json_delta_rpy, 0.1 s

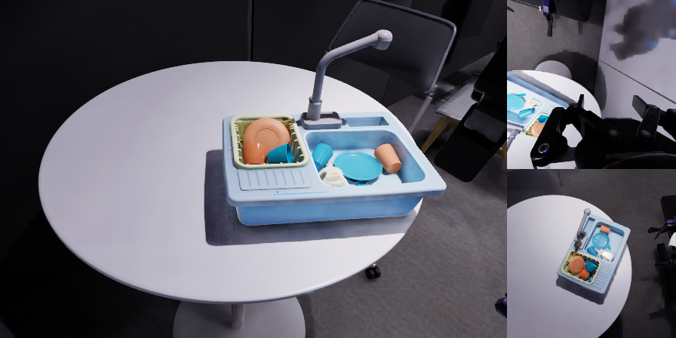R 379 249 369, 9 29 -95, -17 95 27, 88. Camera 328 465 502, 59 -48 -65, -61 -79 3

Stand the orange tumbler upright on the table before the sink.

{"arm": {"position": {"x": 12.2, "y": -18.8, "z": -12.6}, "rotation": {"roll": -1.9, "pitch": 0.4, "yaw": 2.8}}}
